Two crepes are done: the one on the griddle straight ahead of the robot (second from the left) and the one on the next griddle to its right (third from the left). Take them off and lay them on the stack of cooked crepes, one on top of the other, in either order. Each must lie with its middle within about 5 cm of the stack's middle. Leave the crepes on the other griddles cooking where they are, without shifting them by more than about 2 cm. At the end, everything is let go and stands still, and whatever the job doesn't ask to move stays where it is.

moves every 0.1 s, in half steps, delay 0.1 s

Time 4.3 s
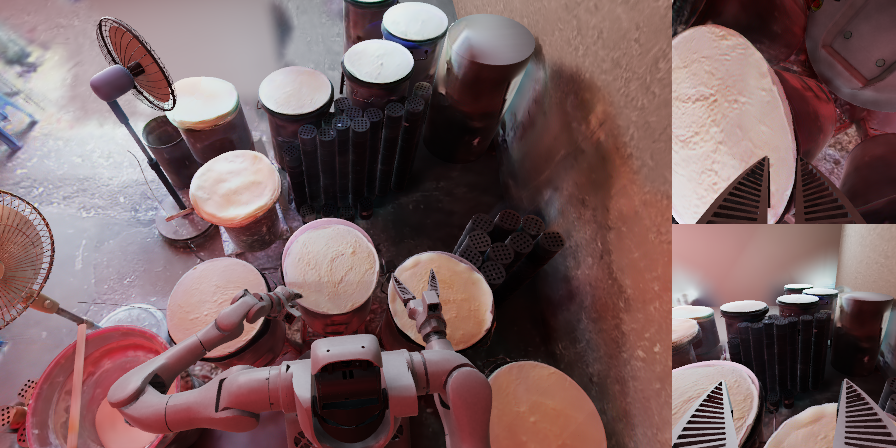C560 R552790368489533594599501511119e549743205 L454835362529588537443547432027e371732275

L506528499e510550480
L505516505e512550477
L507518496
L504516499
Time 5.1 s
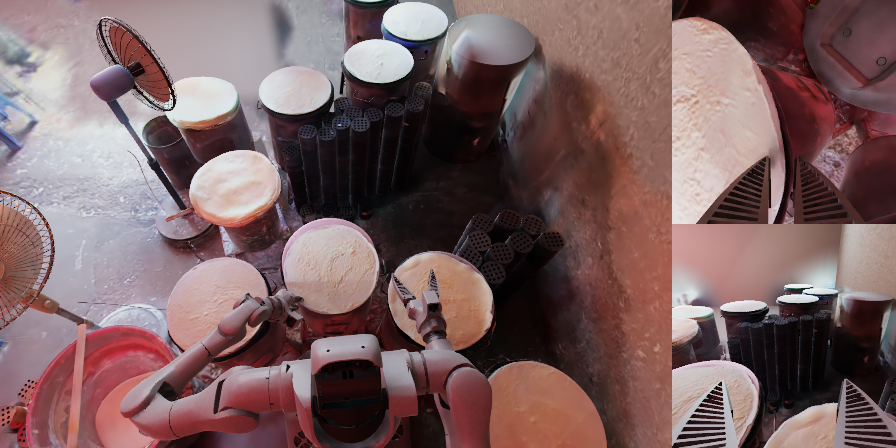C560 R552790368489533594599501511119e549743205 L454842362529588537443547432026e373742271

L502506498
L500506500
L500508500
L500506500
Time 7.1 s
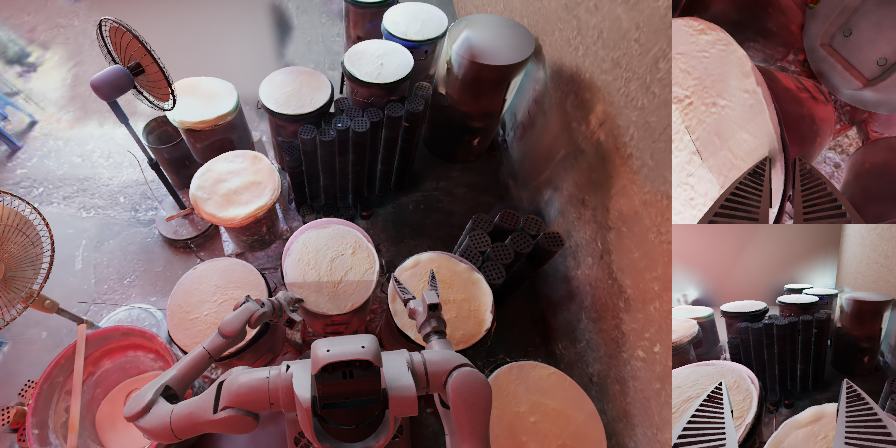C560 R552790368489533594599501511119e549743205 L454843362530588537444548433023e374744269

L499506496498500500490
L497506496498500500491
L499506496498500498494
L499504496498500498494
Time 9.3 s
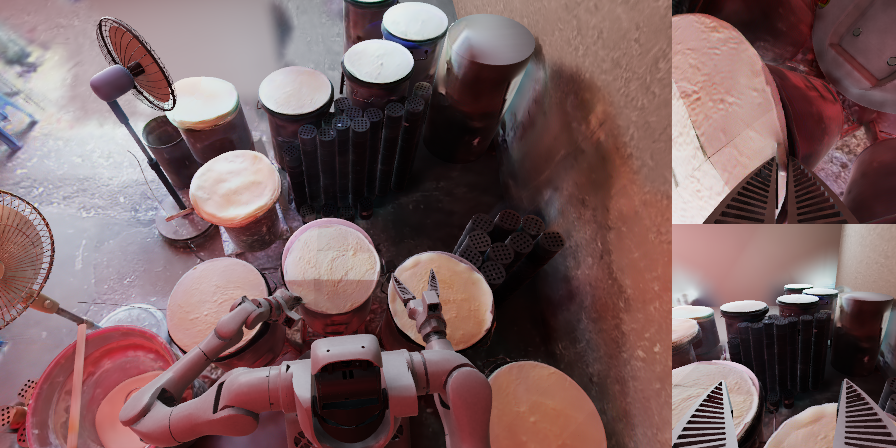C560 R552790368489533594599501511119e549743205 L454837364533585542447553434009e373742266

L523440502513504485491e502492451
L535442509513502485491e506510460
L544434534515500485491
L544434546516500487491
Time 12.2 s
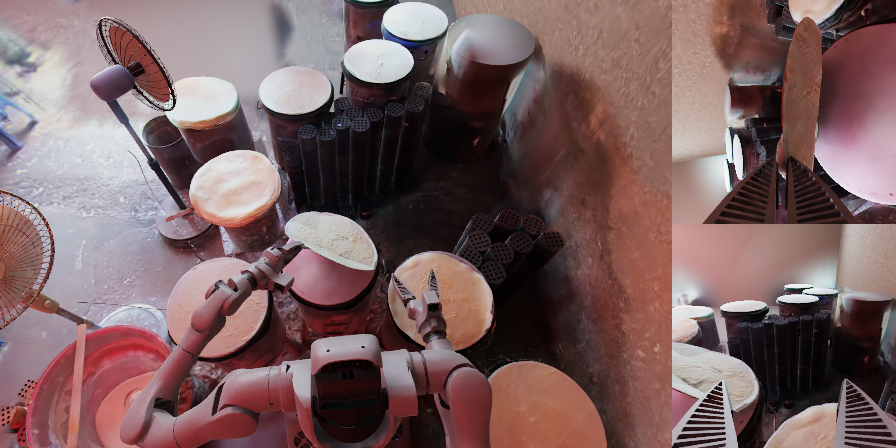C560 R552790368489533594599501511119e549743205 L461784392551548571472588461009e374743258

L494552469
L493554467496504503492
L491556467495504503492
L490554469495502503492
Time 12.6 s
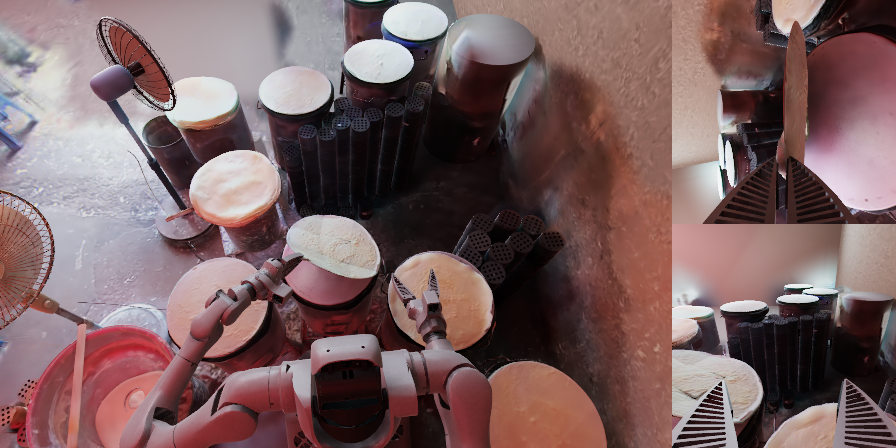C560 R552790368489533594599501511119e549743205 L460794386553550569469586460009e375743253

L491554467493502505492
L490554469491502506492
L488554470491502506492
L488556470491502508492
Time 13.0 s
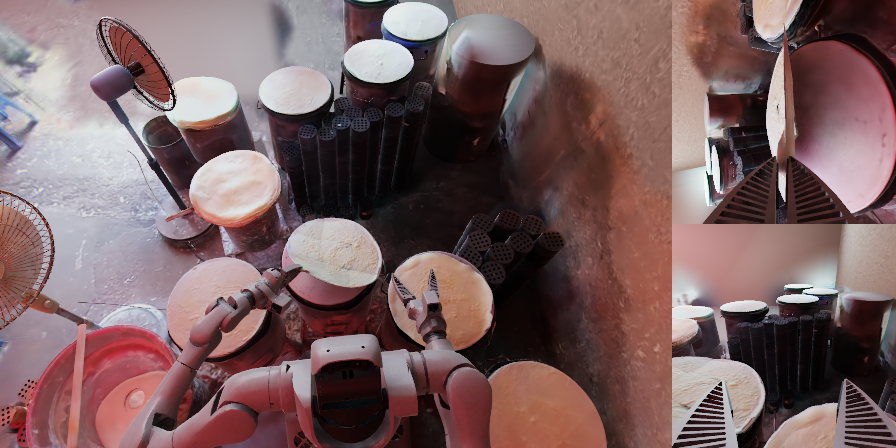C560 R552790368489533594599501511119e549743205 L458804380552555565466583457009e375743250

L488556470490502510492
L488556470488502511492
L484558473486502513492
L483550477486500513492
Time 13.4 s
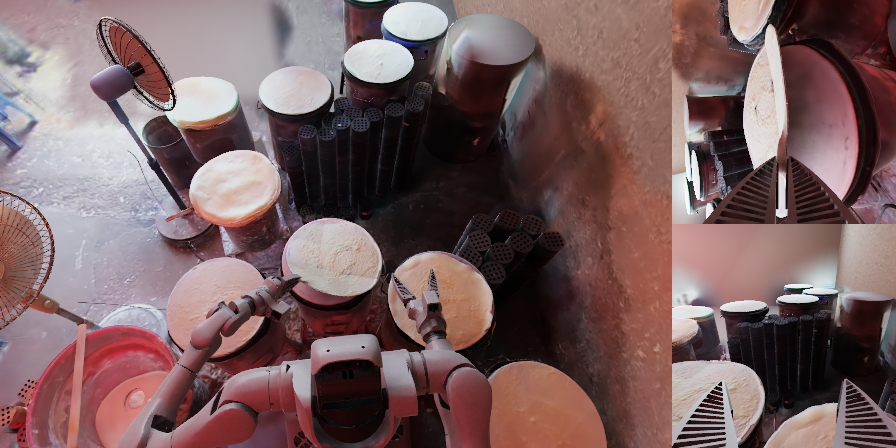C560 R552790368489533594599501511119e549743205 L456814374549563560460578451009e375742249

L482540483486500513492
L487532486486500513492
L488526490486500513492
L490524492486502513492
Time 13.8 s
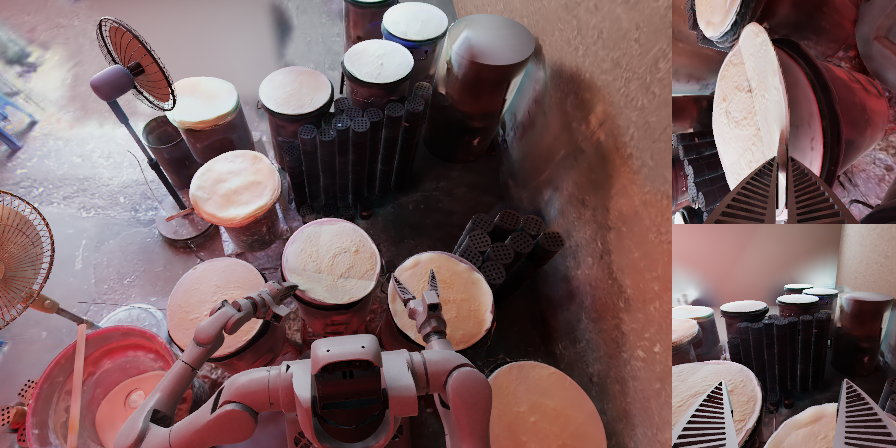C560 R552790368489533594599501511119e549743205 L452823370543573553455569443009e374740253

L489522494486502513492
L489520496488500513492
L487520496490500512492
L489520498490500512492
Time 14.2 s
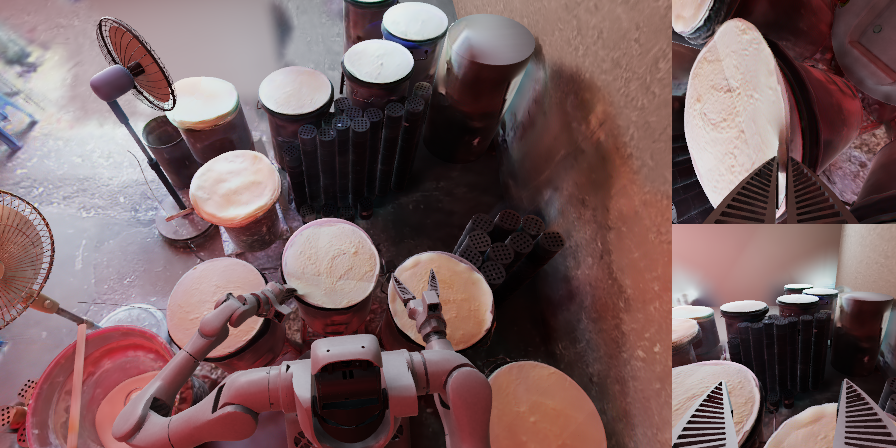C560 R552790368489533594599501511119e549743205 L451828368538581545449559437008e372738261

L491520498490500512492
L493506505495500507492
L493502505495500507492e503514514
L491512498493500507492e505518515
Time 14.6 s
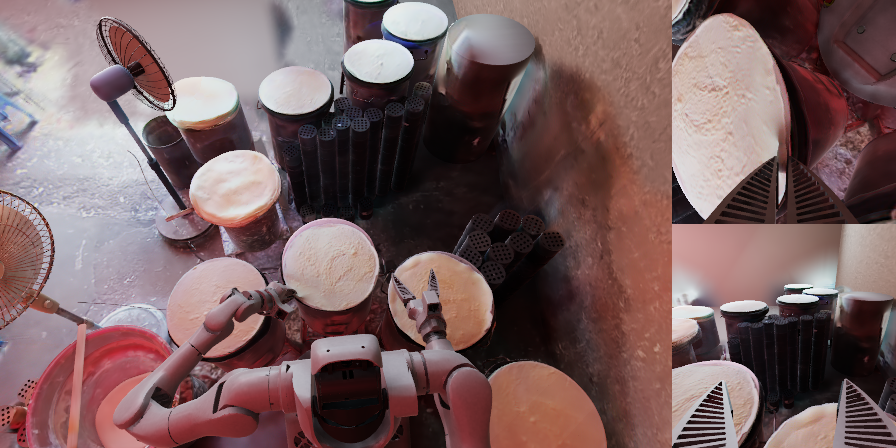C560 R552790368489533594599501511119e549743205 L450831367534585541446553434008e372738266

L495506507497500505492
L495506505
L493506505497498505492
L494510501495498505492
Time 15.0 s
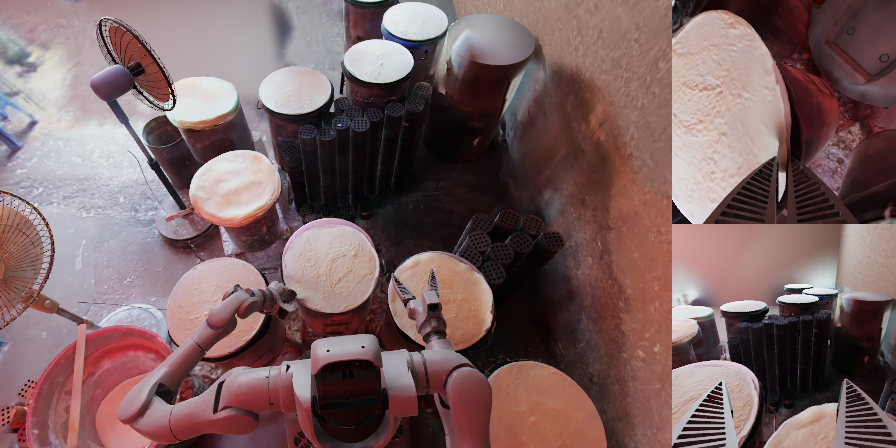C560 R552790368489533594599501511119e549743205 L450834366531588536444548432008e372740269

L493506507497498505492
L493506505497500505492
L495502505e499494515
L497498505e498492509
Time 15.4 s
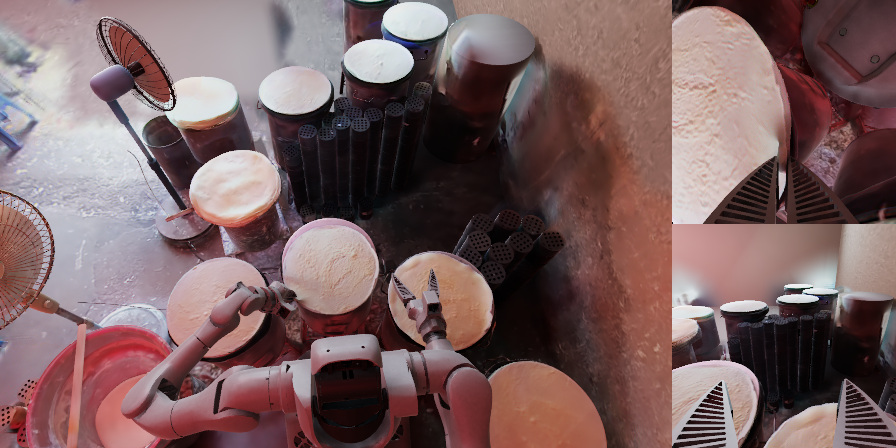C560 R552790368489533594599501511119e549743205 L449836366528590534443544431008e373742272

L496498503
hold
hold
hold
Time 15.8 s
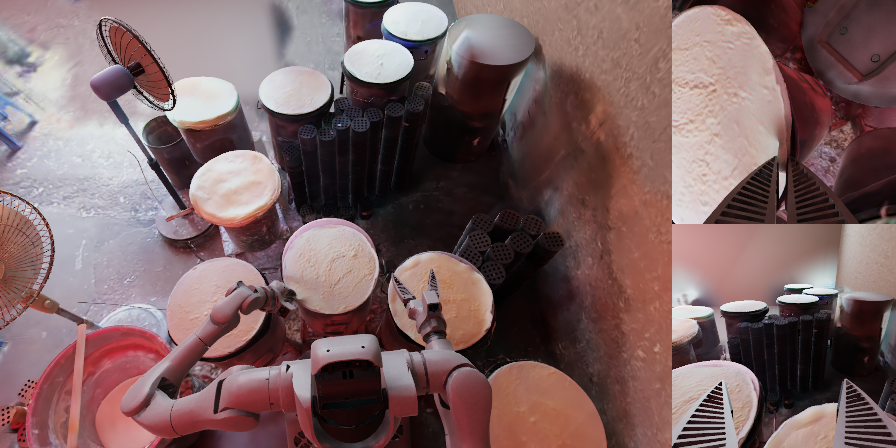C560 R552790368489533594599501511119e549743205 L449835366528590534443544431008e372741272

hold
hold
L498500500500500500518
L500498500500500500518
L500496500500500500515
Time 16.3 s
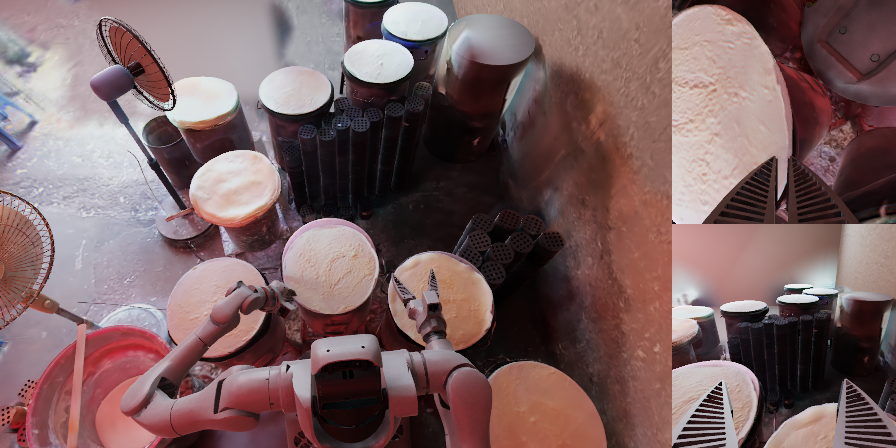C560 R552790368489533594599501511119e549743205 L449835366528590534443544431017e372741273

L500494500
L498496500
hold
hold
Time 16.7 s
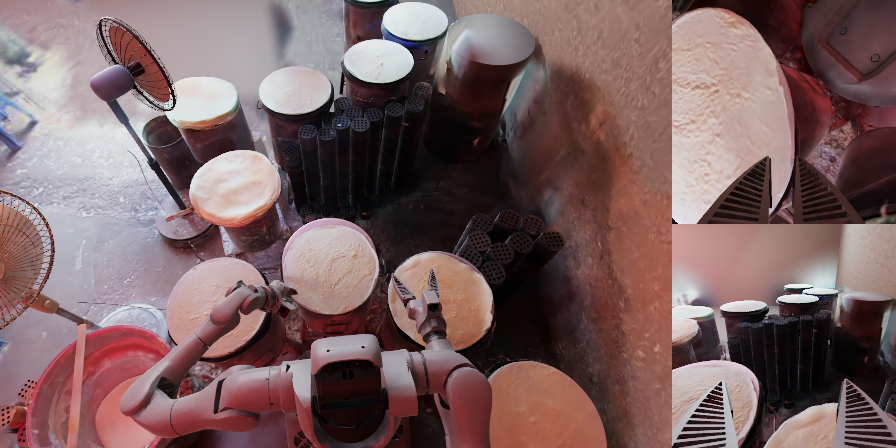C560 R552790368489533594599501511119e549743205 L449835366528590534443544431024e372740272

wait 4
L509502494505502497500
L518506488509506492500
L520522480507508493500
L513532481505506495500
L508528488504504497500e506520480
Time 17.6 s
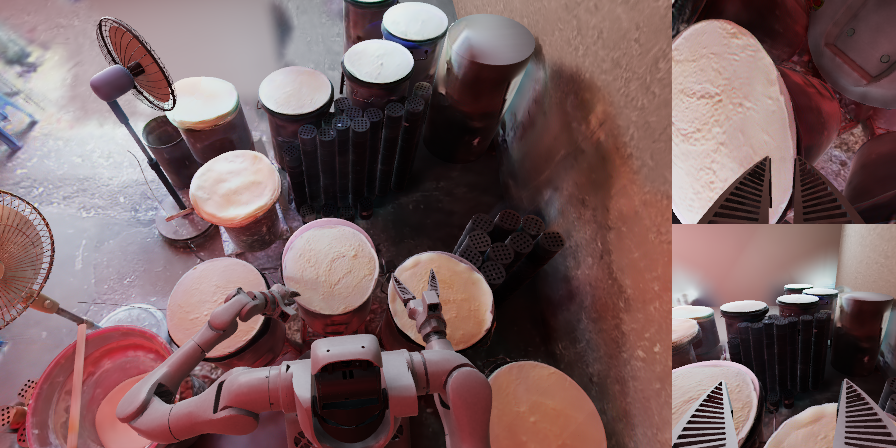C560 R552790368489533594599501511119e549743205 L452836365533587538443550435024e372740269

L505516493e507522484
L506512499
L502514502
L502514502
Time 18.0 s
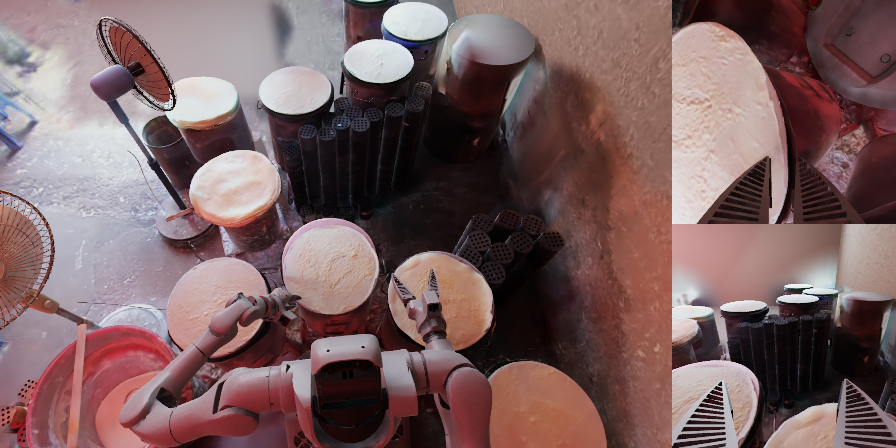C560 R552790368489533594599501511119e549743205 L452840363534586538442551436024e373742267

L503506504
L502506502
L502508500
L504508499
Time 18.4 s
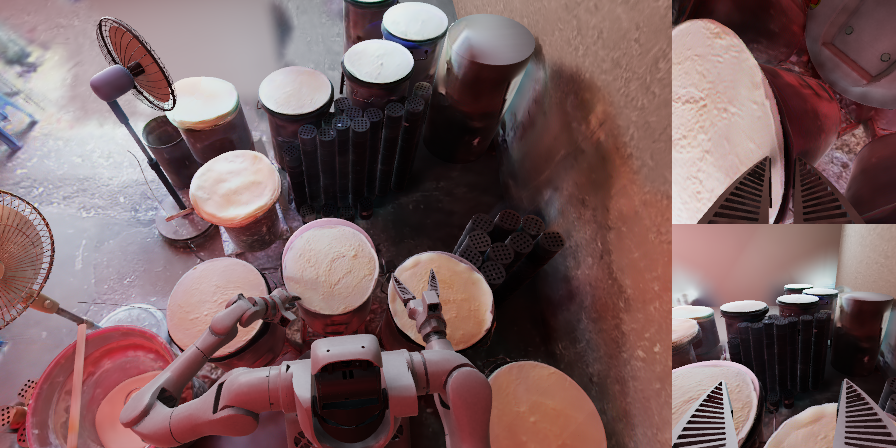C560 R552790368489533594599501511119e549743205 L452842363534586538442551436024e373742267

L504510497
L502510500
L504506499
L506504499
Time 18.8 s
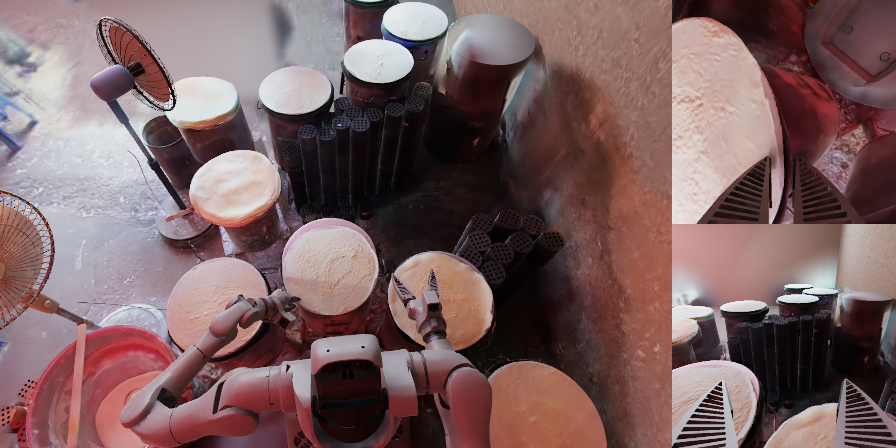C560 R552790368489533594599501511119e549743205 L451843363534586538442551436024e373743266

L506502499
L504502499
L504502499
L504502499
L504502499
hold
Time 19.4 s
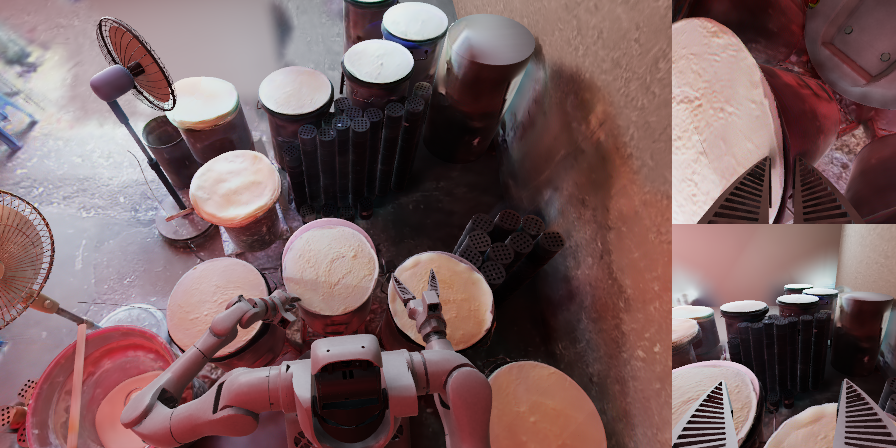C560 R552790368489533594599501511119e549743205 L452843363534586538442551436025e373743266

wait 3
L502500500500502500495
L502500502500502500495
L502500500500500500490
L500502498500500500490
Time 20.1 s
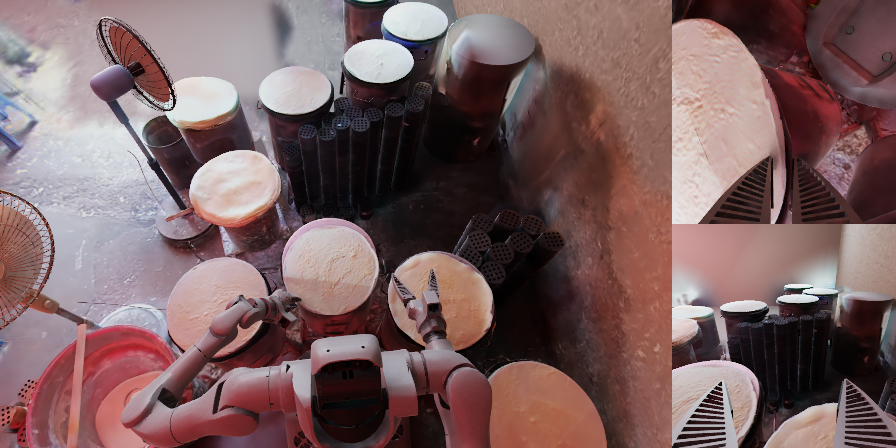C560 R552790368489533594599501511119e549743205 L452843363535586539442552437019e373743266

L497502496500500500492
L495502497498500500494
L496502499498500502495
L496502499498500502495
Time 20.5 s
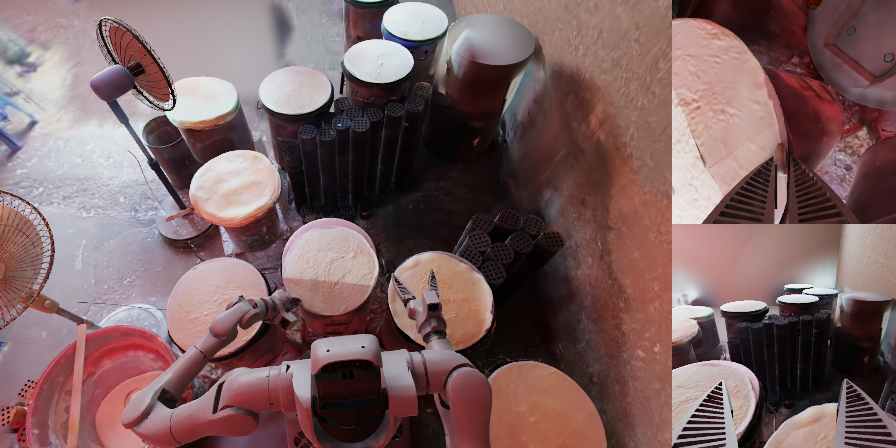C560 R552790368489533594599501511119e549743205 L453843363535585539442552437012e373743266

L496502499500498500505
L496502499
L496502499
L496502499
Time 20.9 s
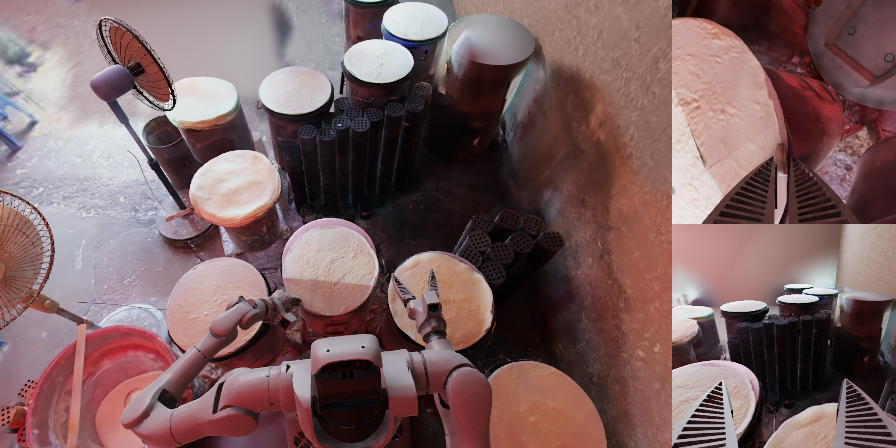C560 R552790368489533594599501511119e549743205 L453843363535585539442553437012e373743266

L496502499
L496500499
L496500499
L496482501504500497490
L499464504507500495490
L509446502512500489490
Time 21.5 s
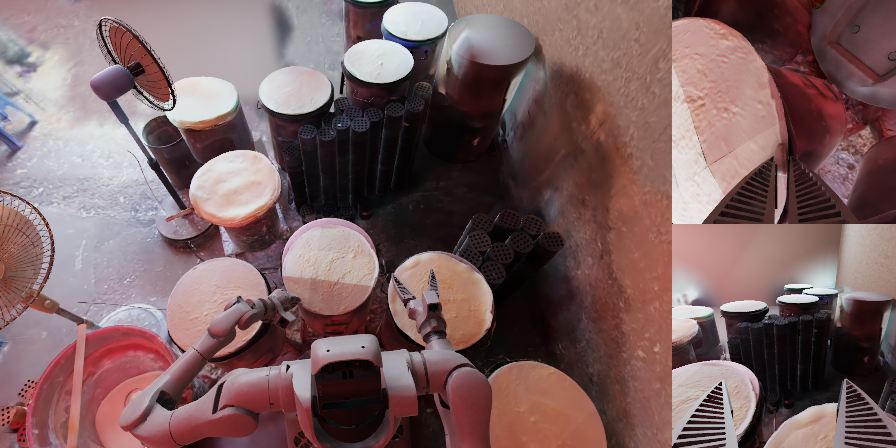C560 R552790368489533594599501511119e549743205 L452841364536584541444555438011e373742264

L513432504515500485490
L525434505511502485490
L536436515511502485490
L542428538514500487490
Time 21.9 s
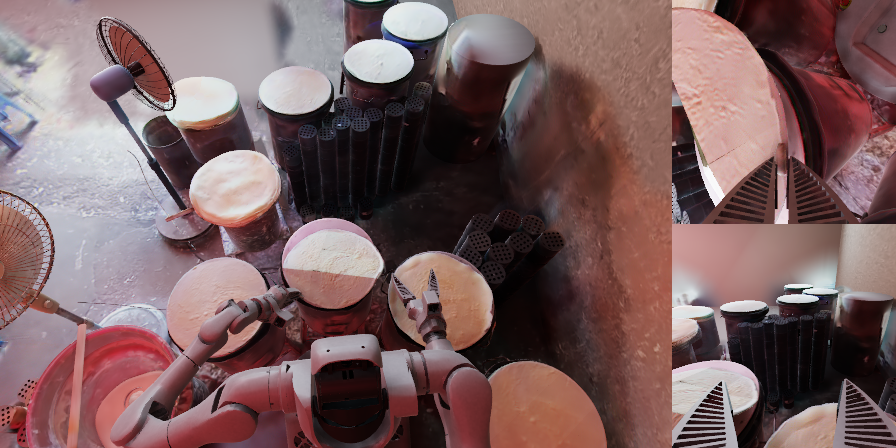C560 R552790368489533594599501511119e549743205 L456827367544575549449566445011e372738258

L548430545512500487490
L541424561512498489490
L536418568515498491490
L517412566516498491490
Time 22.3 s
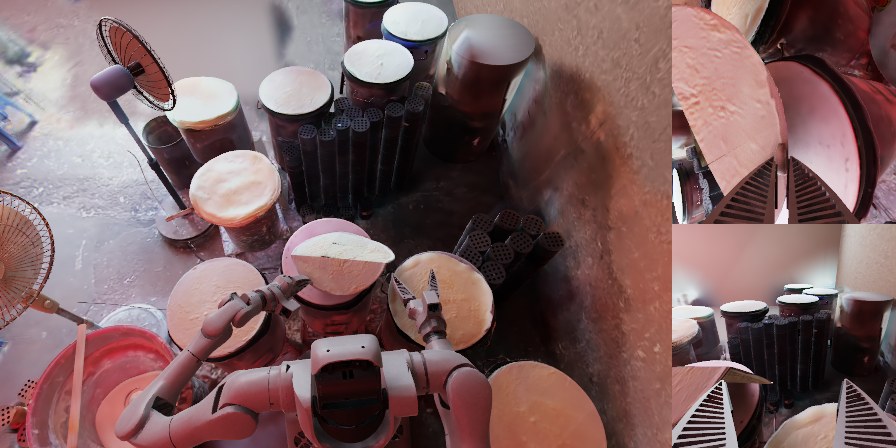C560 R552790368489533594599501511119e549743205 L465814375550567554455574450011e373740261

L502406563516498489490
L493406556516496489490
L486408554514494489490
L483416546512494489490
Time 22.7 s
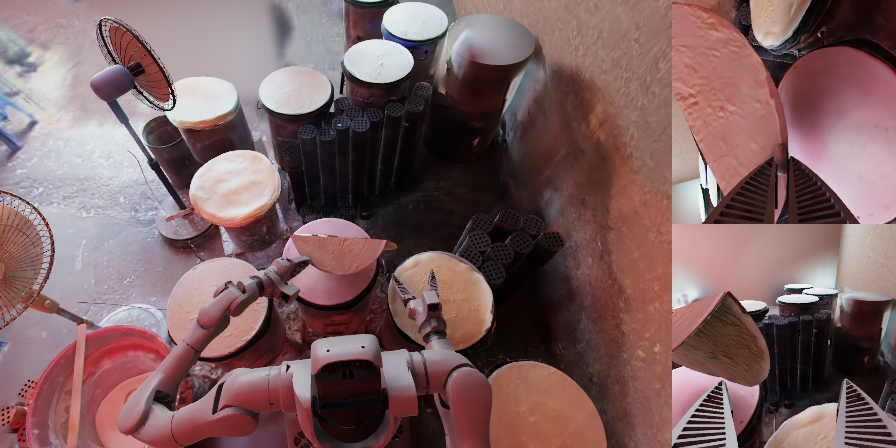C560 R552790368489533594599501511119e549743205 L466797386554558562462582457011e373741263

L476422544513494491490
L478438531509494492490
L480450524507496495490
L489472515
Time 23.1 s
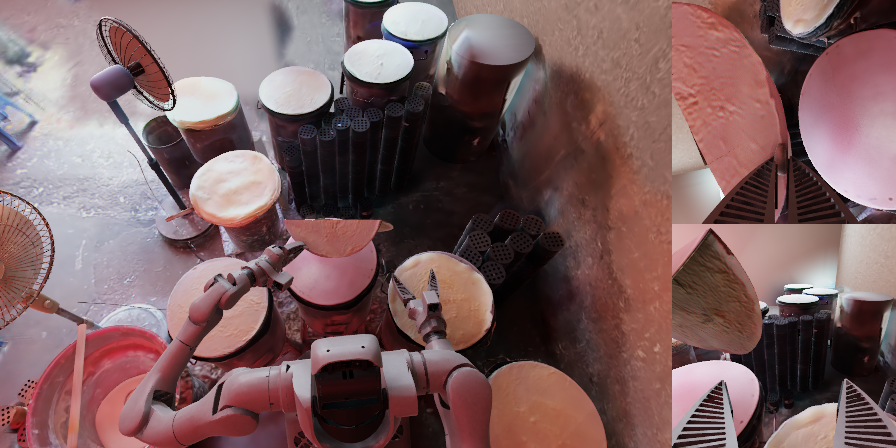C560 R552790368489533594599501511119e549743205 L462784393555550567468587461011e373741262

L495488507
L499492504
L499492504
L499492504
L498492502
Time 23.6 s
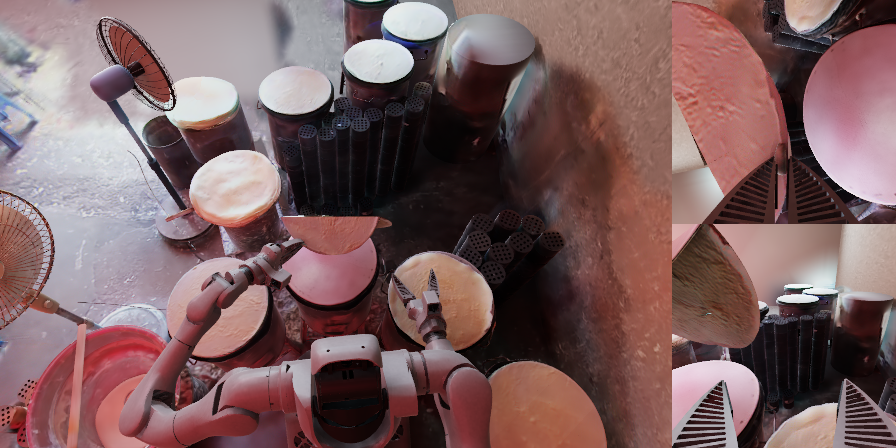C560 R552790368489533594599501511119e549743205 L461782394555549568469587462011e373741262

L498494502
L498496502
hold
hold
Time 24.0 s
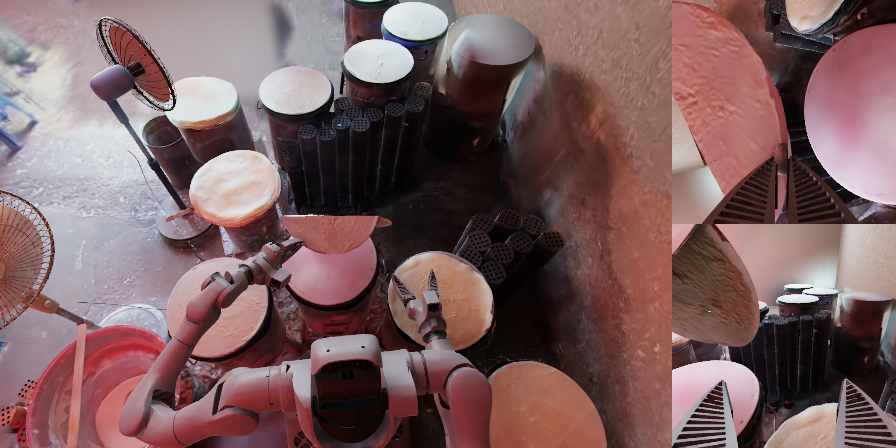C560 R552790368489533594599501511119e549743205 L461781395555549568469587462011e373741262

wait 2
R516492499502504500500 L498500509500498500490
R531486500504508499500 L495500517500496500490
R553476500504512497500 L493502536500492500490
R565470497505516497500 L488500551502490500490
R542478498504510499500 L487494539502494502490
